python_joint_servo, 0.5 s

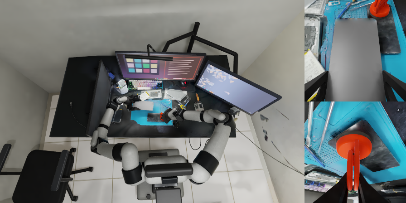R joints -83 34 -110 -101 -88 -15 -16, 380 -40 70, 35 32 -88, -70 71 -2, 12. L joints -23 46 -26 -89 11 -3 -77, 470 143 80, -9 -76 -65, -99 11 1, 74. Camera 15 57 1248, 38 -1 -93, -5 -100 -1
right.servo_j([-1.446, 0.601, -1.913, -1.763, -1.530, -0.260, -0.273])
right.gripper.move(0.012)
left.servo_j([-0.408, 0.808, -0.462, -1.562, 0.184, -0.052, -1.348])
left.gripper.move(0.074)

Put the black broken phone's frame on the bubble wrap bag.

right.servo_j([-1.418, 0.593, -1.909, -1.742, -1.547, -0.253, -0.252])
right.gripper.move(0.044)
left.gripper.move(0.055)
